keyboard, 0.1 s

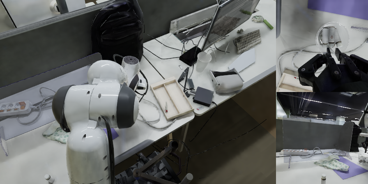R -60 969 643, -9 100 -2, -69 -5 73, 23. Camera 1078, 0 80 60, 100 0 0

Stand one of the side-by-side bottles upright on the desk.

-
